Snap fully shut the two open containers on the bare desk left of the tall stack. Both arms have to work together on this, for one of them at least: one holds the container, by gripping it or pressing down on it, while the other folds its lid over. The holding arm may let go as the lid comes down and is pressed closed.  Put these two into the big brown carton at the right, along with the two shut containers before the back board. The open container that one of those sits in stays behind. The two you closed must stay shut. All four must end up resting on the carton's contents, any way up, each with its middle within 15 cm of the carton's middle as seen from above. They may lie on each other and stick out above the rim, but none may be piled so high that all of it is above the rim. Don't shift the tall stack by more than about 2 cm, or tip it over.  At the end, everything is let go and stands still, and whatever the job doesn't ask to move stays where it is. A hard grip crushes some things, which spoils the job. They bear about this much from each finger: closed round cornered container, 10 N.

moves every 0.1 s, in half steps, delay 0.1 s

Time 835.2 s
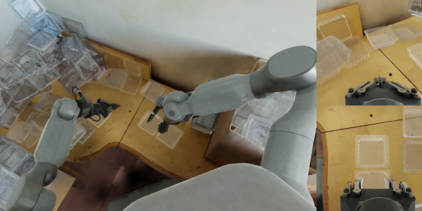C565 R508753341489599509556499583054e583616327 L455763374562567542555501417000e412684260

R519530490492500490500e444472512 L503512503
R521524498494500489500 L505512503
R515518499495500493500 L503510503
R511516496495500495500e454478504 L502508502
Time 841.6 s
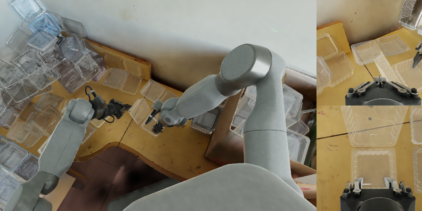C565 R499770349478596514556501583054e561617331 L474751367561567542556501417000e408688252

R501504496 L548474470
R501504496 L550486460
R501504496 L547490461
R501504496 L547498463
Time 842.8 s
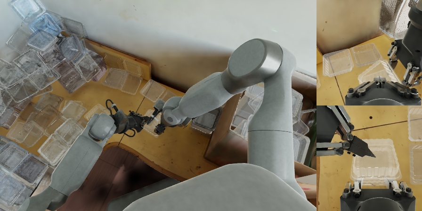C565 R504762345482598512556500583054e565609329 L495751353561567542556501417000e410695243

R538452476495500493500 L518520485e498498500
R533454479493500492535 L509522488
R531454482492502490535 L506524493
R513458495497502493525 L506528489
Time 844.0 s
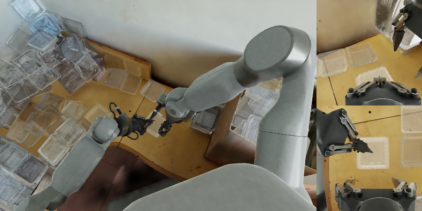C565 R509748342487599508556501583088e567595324 L495751352562567541555501416000e407692244

R482504515 L435474516
R480504514503500505500 L427484504
R479502514503500505500 L423490497
R479504512503500505500e489504504 L425490496
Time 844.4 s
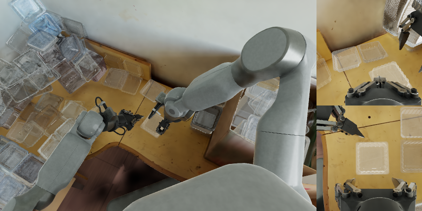C565 R507750344485598510557500582088e566597325 L481747353562567542555501417000e401688242

R477502513503500505500 L426492494
R483504513503500503500 L426494494
R482504515503500505500 L426492492
R479504514 L426492492
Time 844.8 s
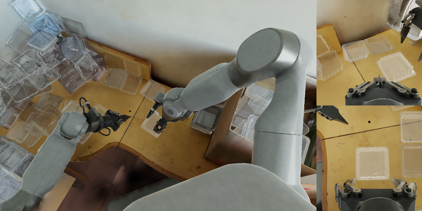C565 R504751346482598512557500582088e564598326 L467745352562567541555501416000e395684238

R481502512503500505500 L430492493
R484500507 L454496496
R489500506 L464496496
R486500507502500502500 L466496495
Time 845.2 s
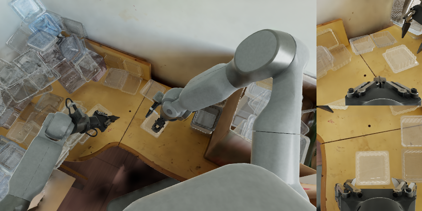C565 R501752348480597513557500582088e564600326 L456744350562567541555501416000e391681235

R486498507 L460496497
R489498506 L470496497
R489498506502500502500 L476496499
R491498504 L480496498
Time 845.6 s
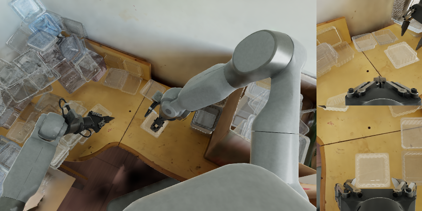C565 R500752349480597514557500582088e563601327 L452744350562567542555501417000e390679234

R491498504 L482498498
R490496506 L484498498
R491496504502500502500 L484498498
R491498502 L484496498
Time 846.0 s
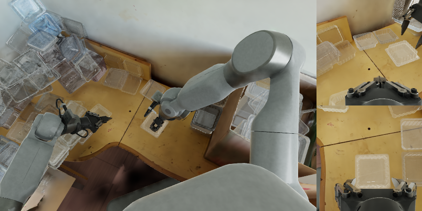C565 R499752349479597514557501582088e563601327 L449744350562567542555501417000e389679233

R493498503 L484498497
R493498503 L488498497
R493496503 L494498499
R493496503
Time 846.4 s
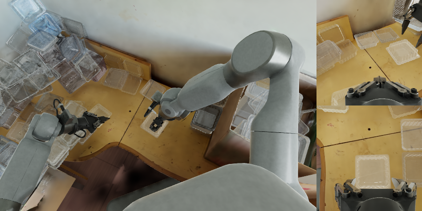C565 R499753349479597514557501582088e563601327 L447743349562567542555501417000e389678233

R493496503
R495496503
R497496503
R498496502
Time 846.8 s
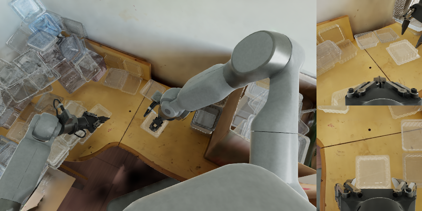C565 R499753349479597514557501582088e563601327 L447743349562567542555501417000e389678233

R498496502
hold
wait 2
R490522506
R483542513502498500500
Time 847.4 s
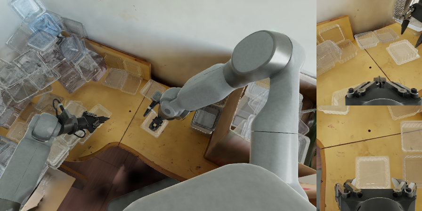C565 R498753351478597515557500582088e562602327 L447743349562567542555501417000e389678233

R488536508
R492526500
R489522506
R493522503
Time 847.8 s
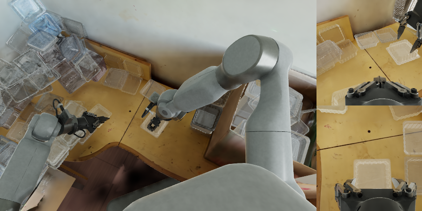C565 R496759352478596515557500582088e559607329 L447743349562567542555501417000e389678233

R498518500
R500514498
R500510498
R500506498498500500495
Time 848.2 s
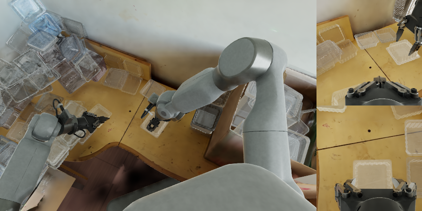C565 R495761352478596515557500582088e558609329 L447743349562567542555501417000e389678233

R500504498498500500495
R500502500500500500494
R500502498500500500494
R500502498500500500495
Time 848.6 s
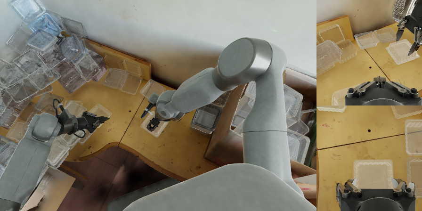C565 R495761353478596515557500582085e558609329 L447743349562567542555501417000e389678233

R500502498500500500495
R500494498500500500507
R500486498
R500468498
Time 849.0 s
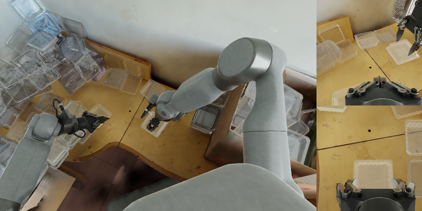C565 R495761352478597515556500583085e558608329 L447743349562567542555501417000e389678233

R501452504
R499464506
R499484506
hold
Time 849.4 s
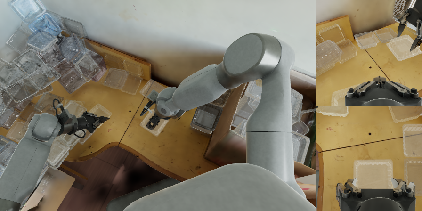C565 R495755352478596515556500583085e560604328 L447743349562567542555501417000e389678233

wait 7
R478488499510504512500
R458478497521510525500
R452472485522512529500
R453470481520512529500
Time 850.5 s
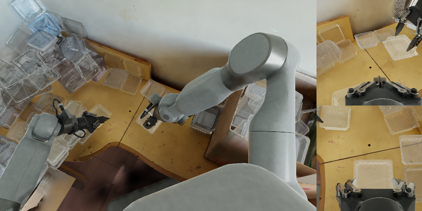C565 R488750354466589530562498579085e563605328 L447743349562567542555501417000e389678233

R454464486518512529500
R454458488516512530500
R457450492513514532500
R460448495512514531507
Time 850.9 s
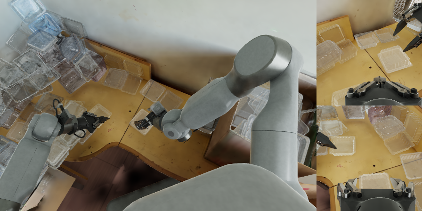C565 R478740353451574545569502572082e567608329 L447743349562567542555501417000e389678233

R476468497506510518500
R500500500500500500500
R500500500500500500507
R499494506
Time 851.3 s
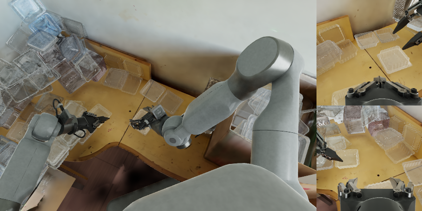C565 R476736354448570549572505569079e568610329 L447743349562567542555501417000e389678233

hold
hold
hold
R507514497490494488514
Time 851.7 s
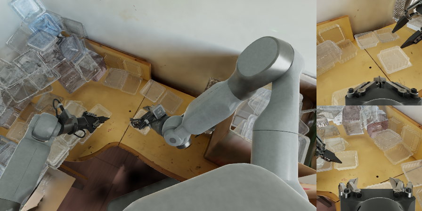C565 R477737352449571548571505570079e568608328 L447743349562567542555501417000e389678233

R517528496481488475511
R516522512483486474508
R515522514483486474500
R514526511483488474500
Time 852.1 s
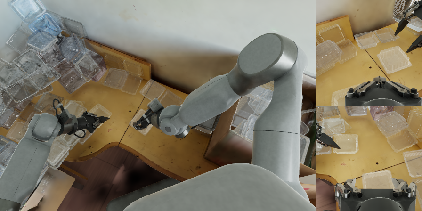C565 R481743351459585532565503576088e566605328 L447743349562567542555501417000e389678233

R512524513487490477500
R506520510490490481500
R505518507493492486500
R505516505494494490500
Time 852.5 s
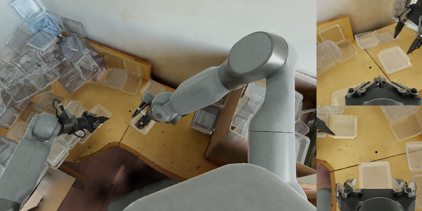C565 R483747352470593522560501580088e560603328 L447743349562567542555501417000e389678233

R506518501494496490500
R507516504494498490500
R506514501494496490500
R506514501495496493500
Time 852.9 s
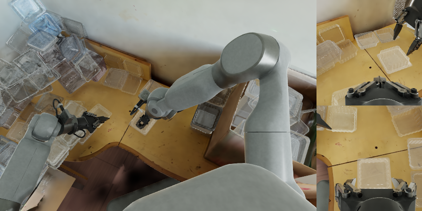C565 R485750352475595517558501581088e557604328 L447743349562567542555501417000e389678233

R504514501495496493500
R504510501497498495500
R499504504e502508502
Re505508503
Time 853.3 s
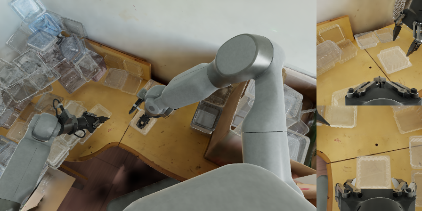C565 R485752352478596515557501582088e555605328 L447743349562567542555501417000e389678233

hold
hold
hold
hold
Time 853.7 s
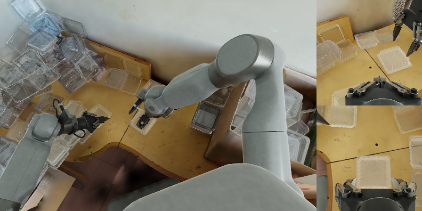C565 R485752352478596515557501582088e555606329 L447743349562567542555501417000e389678233

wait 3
R490524510
R482544518500502498500
R484536509
R485524503
